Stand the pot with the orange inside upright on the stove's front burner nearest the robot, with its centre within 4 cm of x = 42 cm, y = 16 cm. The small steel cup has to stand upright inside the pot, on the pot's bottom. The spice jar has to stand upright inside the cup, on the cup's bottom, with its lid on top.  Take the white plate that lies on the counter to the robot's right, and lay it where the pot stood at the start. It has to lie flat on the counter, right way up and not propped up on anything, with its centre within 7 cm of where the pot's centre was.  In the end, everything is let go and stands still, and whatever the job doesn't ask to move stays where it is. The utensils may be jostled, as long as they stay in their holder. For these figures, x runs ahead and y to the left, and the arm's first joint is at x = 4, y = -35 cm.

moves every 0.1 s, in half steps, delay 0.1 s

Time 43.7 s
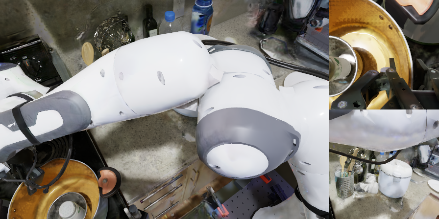C554 R403661296487590458412509547035e524566299

R497506506
R497502504
R499500504
R496464513504498503500
R495428523505498505500
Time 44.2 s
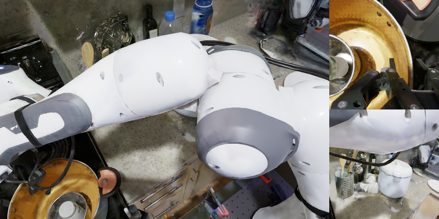C554 R402662297486590459412507547035e525565299

R508396535504498503500
R528376545
R573394551509492491500
R610420555514488484500
R651460562523484477500
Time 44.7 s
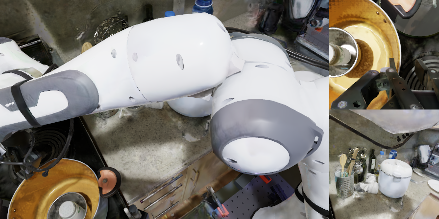C554 R407645305486592464411504545035e531559298

R683492563527480472500
R700514565526476468500
R708522564524476469500
R708526564520476467500
R705526563516478468500
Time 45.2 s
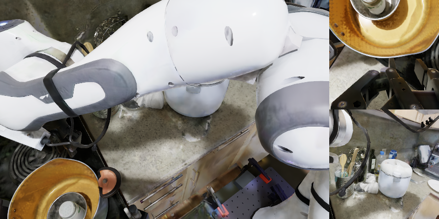C554 R433646318504598479407511536035e541549296

R703526559510478466500
R703526557508478467500
R700526553504478465500
R698526552504480465500
R698526550502480466500
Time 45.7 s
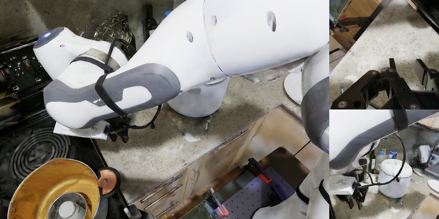C554 R472654333529595490408531524035e552543295

R698526548502480466500
R698524548502480466500
R697522546502480466500
R697520544504482465500
R697518542504482467500
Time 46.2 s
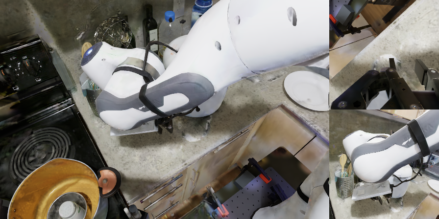C554 R506662345550586497415550514035e560540294

R695516542506480469500
R691514542506480471500
R685516545507478475500
R681518548507478479500
R676518550506476481500
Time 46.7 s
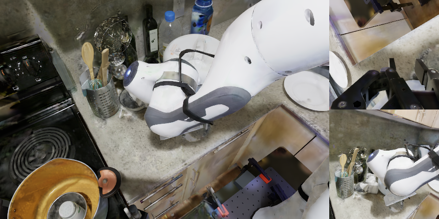C554 R538666355566575507425566508035e566538294

R672518553504476483500
R669518557502476486500
R667518562500476486500
R666518566496476486500
R666520568494476487500
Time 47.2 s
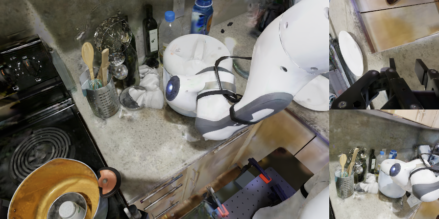C554 R574672369574564522435576499035e574537295

R665522574492478485500
R665524578490478485500
R666530582488478483500
R668536586488478481500
R659538581488480483500
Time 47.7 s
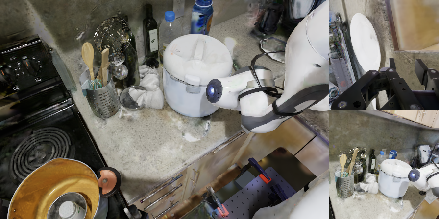C554 R606675383576558530444582486035e579538301

R647540580488482485500
R609534563491486491500
R577528549495490495500
R538518533498494498500
R515510524
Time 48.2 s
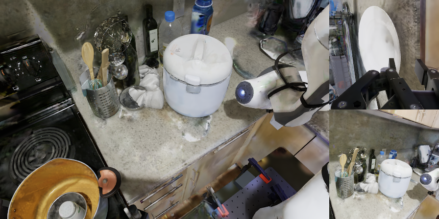C554 R627680391577555534450584477035e580541311

R504506520
R504504518
R504502516
R503502512
R505504507
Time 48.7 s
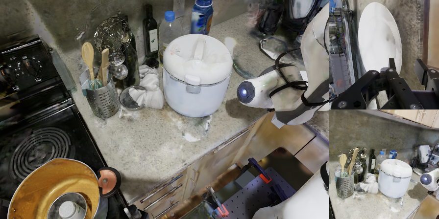C554 R627681393576555534450584477035e580542312

R502502504
hold
hold
hold
hold
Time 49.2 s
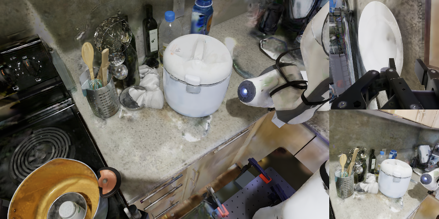C554 R628681393576555534450584477035e580543313

hold
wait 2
R514522518499500496500
R525544539497500494500
R543558555
R554566564500500498500
